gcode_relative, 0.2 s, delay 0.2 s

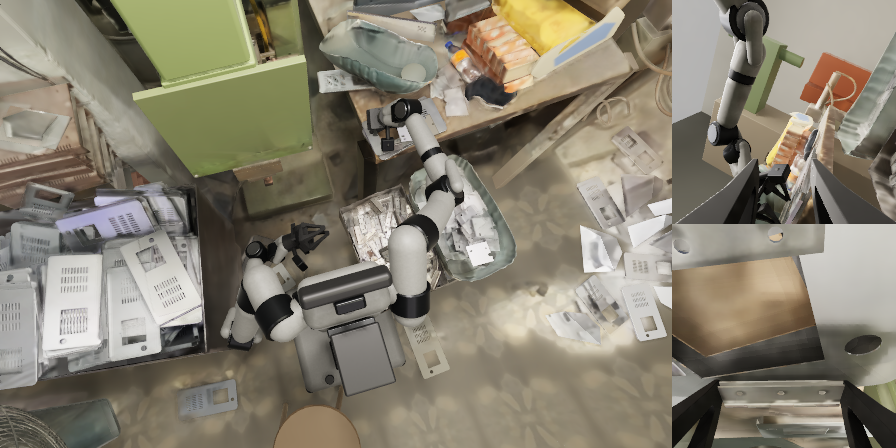R 586 -303 36, 41 -6 -91, 16 99 1, 70. L 241 -5 70, -2 -95 32, -37 -29 -88, 30. Camera -88 42 1302, 27 -7 -96, -26 -97 0

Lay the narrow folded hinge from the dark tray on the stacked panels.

T1 G91 G1 X-5.6 Y0.8 Z6.7 A-0.1 B0.2 C0.1 S89.6
T2 G91 G1 X0.0 Y0.0 Z0.0 A0.0 B0.0 C0.0 S30.4
